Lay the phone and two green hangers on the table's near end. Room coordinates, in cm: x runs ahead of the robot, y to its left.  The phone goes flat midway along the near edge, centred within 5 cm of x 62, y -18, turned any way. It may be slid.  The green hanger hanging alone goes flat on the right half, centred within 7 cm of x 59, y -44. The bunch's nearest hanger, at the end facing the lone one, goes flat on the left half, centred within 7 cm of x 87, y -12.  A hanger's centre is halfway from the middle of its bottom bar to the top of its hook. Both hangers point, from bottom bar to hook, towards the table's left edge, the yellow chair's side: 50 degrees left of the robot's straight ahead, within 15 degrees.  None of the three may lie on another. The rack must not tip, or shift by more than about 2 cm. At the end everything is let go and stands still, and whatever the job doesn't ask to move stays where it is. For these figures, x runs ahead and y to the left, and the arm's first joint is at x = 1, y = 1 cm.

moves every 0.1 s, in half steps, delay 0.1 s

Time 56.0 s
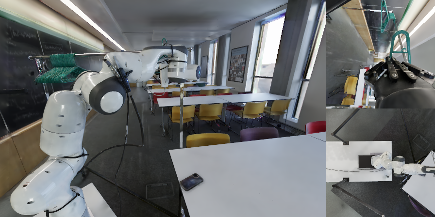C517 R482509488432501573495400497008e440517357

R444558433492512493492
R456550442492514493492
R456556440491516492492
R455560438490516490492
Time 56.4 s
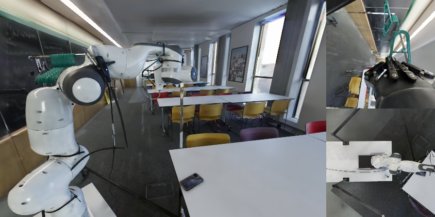C517 R474515480433506574493400502008e427511355

R451566431487518489492
R463556443491518492492
R462556441491518489492
R460558438491518489492
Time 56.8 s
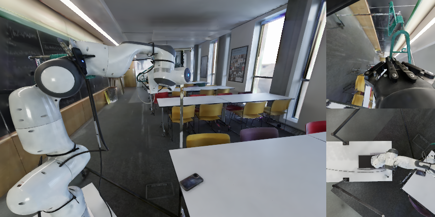C517 R468523473435514575490401510008e413507355

R456562431489518488492
R465552442492516491492
R467554438491516489492
R468558435491516489492
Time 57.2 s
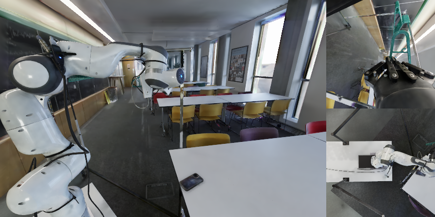C517 R462530465439522576486402517008e399507356

R468566428490516487492
R474556439492514486492
R477562435489514485492
R478566432487514485492
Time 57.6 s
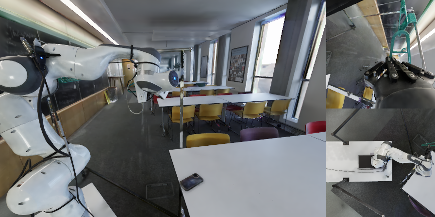C517 R458538457443529577484404524008e388508356

R478574425485514486492
R482560436490512487492
R486562434489512485492
R491568432487512485492
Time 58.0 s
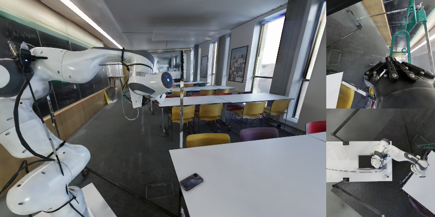C517 R455547449448538577481407532008e378510357

R494574425485512486492
R497560437489512485492
R506562437489512485492
R514568435487512485492
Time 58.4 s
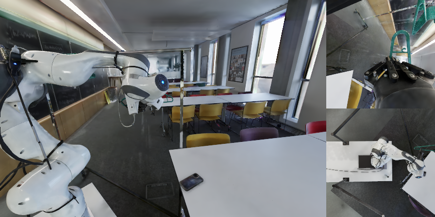C517 R454556440452546575478411540008e372513357

R522576430486514483492
R523562443488514484492
R529564442488514484492
R537566440487514482492
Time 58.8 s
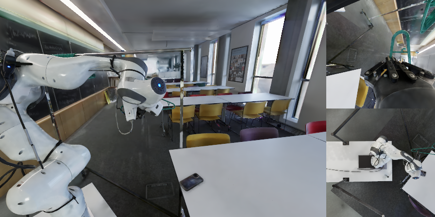C517 R455565432457554573476416548008e369514358

R543572434485514481492
R539560443488512484492
R544560443488512484492
R550562442487512485492
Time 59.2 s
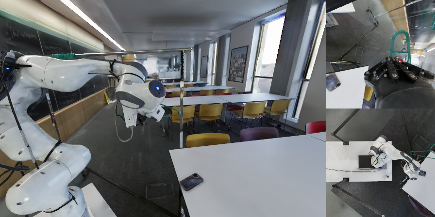C517 R460573424463561570474421556008e368515359

R557568438486512483492
R548556447489508485492
R554558449490508487492
R561560449489508488492
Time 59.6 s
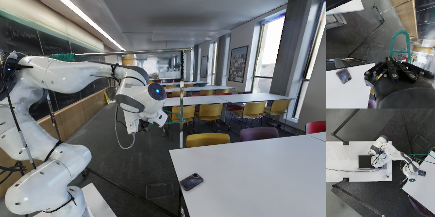C517 R466581417470568567473427562008e369514360

R571568446486508487492
R560558456489506488492
R562558455490506490492
R566560453489506488492
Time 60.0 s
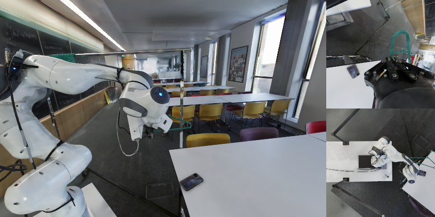C517 R474588410475573563473432568008e374513360

R573566450486506487492
R561556458490504490492
R561556458488504491492
R566556453487504489492
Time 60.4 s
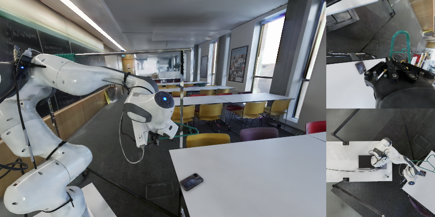C517 R482596404480578559473438573008e379511360

R574560449486506487492
R564548459490504490492
R566550458488504491492
R568552454488504491492
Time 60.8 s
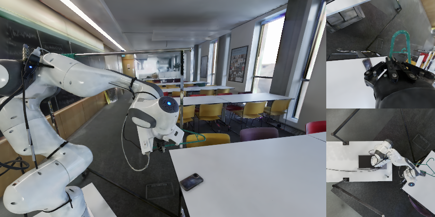C517 R490603398485583554473444578008e386509359

R575558450487504489492
R562550460490502490492
R564552459488502491492
R567554455488504491492
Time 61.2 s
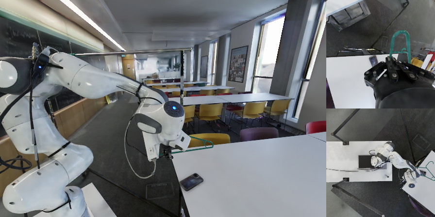C517 R498610392490587549474450583008e393508358

R573558450485504490492
R561548458489504493492
R564550459489504493492
R568554457489506493492
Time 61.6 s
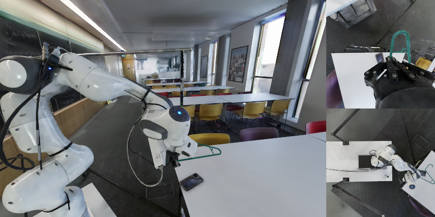C517 R506617385495590543473457586008e402507355

R574558451486508492492
R561550461489506493492
R562552460489506493492
R566554458489508493492
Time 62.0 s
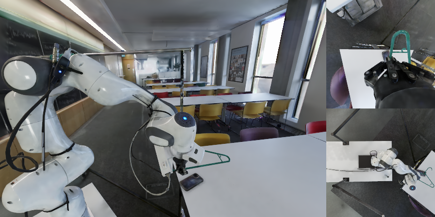C517 R515625379500593537474464590008e410507351

R570558453486508492492
R559548462490508494492
R562550463492506493492
R565552461491508492492
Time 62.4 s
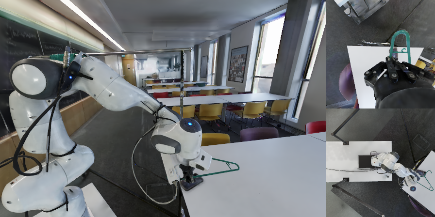C517 R523632373504595530476472593008e420508347

R570558453488508491492
R557550463492506493492
R561552461492506493492
R565554456489508493492
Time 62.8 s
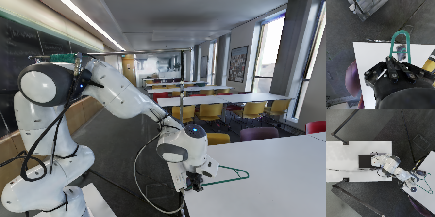C517 R531639367508597524478478595008e429510342

R571560451488510491492
R557552463492508493492
R559554466492506493492
R563556464489506493492
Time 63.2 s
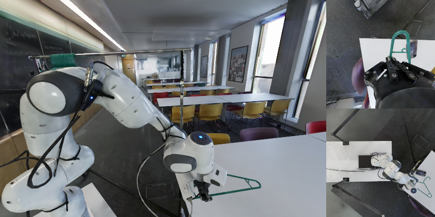C517 R540646360512598517481485597008e438514337

R570560460488506491492
R557552470491506492492
R554558469492506493492
R553564468492506493492
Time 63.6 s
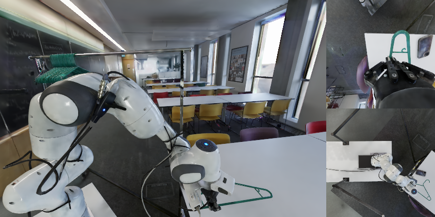C517 R548653354516598511484492598008e446519335

R556572461491506492492
R550584462492504493492
R542588465493502495492
R536586470494502494492
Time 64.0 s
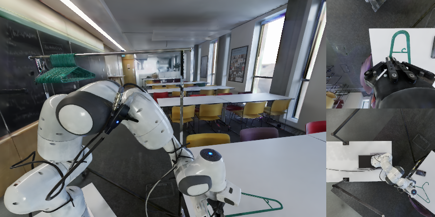C517 R554663348519598505486497599008e454525334

R528562480497502495492
R520552486
R515544489
R512540489
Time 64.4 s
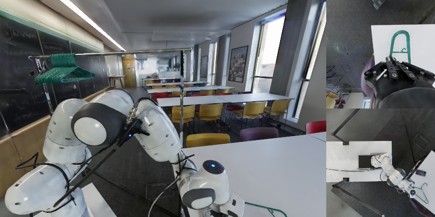C517 R556672345520598504487498599008e460531334

R510538490
R508534491
R508530493
R505528497
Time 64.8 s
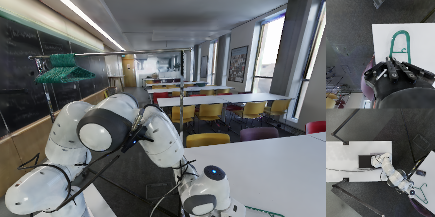C517 R557676344520598504488498599008e463534333

R506526499
R504526500
R504522500
R503518498
